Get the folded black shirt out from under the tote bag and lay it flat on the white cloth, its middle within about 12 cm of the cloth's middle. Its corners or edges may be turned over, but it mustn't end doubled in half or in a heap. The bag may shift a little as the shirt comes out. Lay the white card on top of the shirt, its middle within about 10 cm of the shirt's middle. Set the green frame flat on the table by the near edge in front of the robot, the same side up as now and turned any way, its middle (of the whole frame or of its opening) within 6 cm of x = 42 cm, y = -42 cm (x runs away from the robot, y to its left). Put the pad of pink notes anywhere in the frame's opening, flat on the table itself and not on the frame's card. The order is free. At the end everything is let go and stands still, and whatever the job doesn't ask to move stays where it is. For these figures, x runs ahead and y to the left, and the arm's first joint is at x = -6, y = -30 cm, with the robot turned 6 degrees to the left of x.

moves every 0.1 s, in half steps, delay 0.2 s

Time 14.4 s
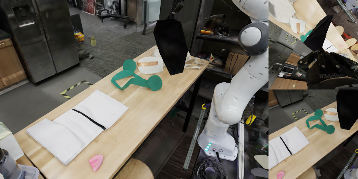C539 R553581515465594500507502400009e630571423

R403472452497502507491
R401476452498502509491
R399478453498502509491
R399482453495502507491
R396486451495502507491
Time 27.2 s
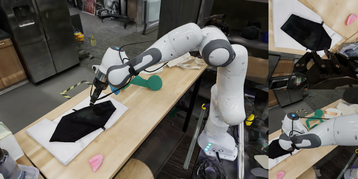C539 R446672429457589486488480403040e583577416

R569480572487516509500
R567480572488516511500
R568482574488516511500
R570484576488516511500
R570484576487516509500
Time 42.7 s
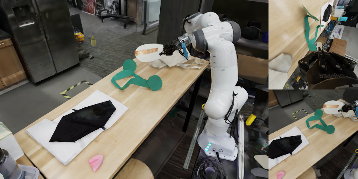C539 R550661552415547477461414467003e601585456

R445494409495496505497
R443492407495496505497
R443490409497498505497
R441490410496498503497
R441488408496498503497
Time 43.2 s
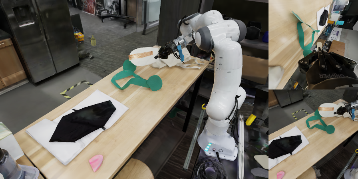C539 R539661537416546472463413469003e602579447

R443488409496496503497
R445488409497496505497
R446490411497496505497
R446490413495498503497
R446490413495498503497
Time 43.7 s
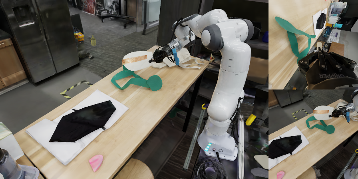C539 R528661522417545468464412469003e605575439

R444488413495498503497
R444488415497498505497
R442486416497498505497
R440486416495500505497
R439484418495500507497
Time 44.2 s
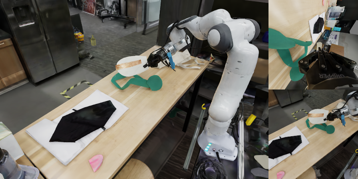C539 R518662507419545463464412470003e608572432

R437484419493502507497
R435482421494502509497
R438482423494504509497
R436482423494504509497
R435482421491504508497
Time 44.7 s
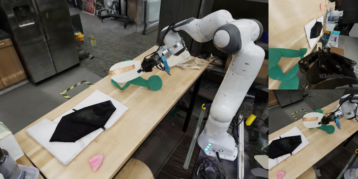C539 R508662491421545459465411470003e610571427

R438482423491502508497
R438484423491502508497
R436486423493502507497
R436488425493504507497
R436490423491504508497
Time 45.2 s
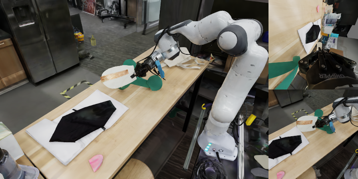C539 R497662476422544455466410471003e610570424

R438492423491504506497
R440496424491502506497
R440500424493504505497
R438504427493504505497
R436508427495506505497
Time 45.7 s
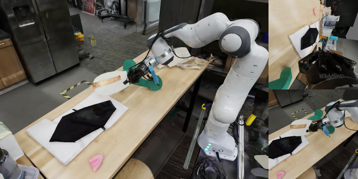C539 R487663461423543452467410472003e608570422

R437514429495506505497
R435522429495506507497
R435528431497506507497
R434534434497506507497
R434538434499504504497
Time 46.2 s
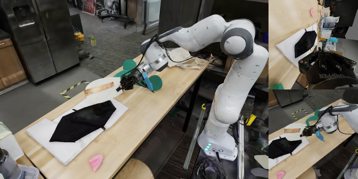C539 R477665446423541451468409474003e606570420

R432538436499504504497
R429538439499504506497
R423536440499506506497
R421538440499506506497
R421544440499506506497
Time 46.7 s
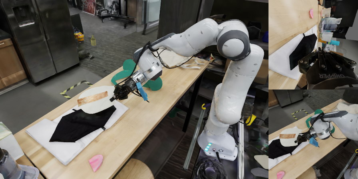C539 R469671431423542451467409474003e600571419

R424546444497506507497
R429546453497506505497
R441538469499506504497
R450538483499506504497
R458534494499506506497
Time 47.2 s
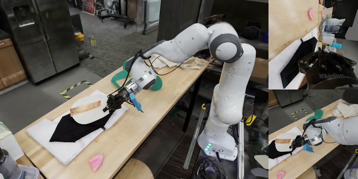C539 R461679419423541451468409474003e591574419

R463534499497506507497
R468524502497506507497
R470522502497506507497
R470518502497506507497
R472516502497506507497
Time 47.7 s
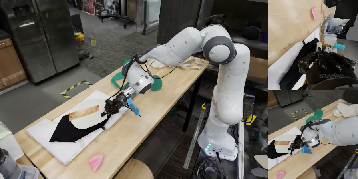C539 R458685417424542451467409473003e585576419

R474518501497506507497
R474522501495506507497
R474524501495506507497
R474520501495504507497
R476516503497504505497
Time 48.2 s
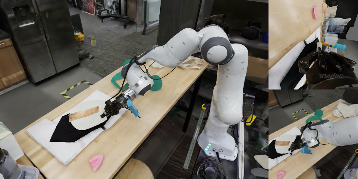C539 R458687417423542452467409473003e583577419

R476514503497504505497
R478514504497504505497
R478512504497504505497
R478512504497504505497
R480512504497504505497
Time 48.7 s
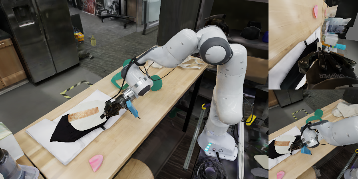C539 R457688416423542451468409473003e582578420

R486510503
R493506504
R499502504
R503500505
R505498505
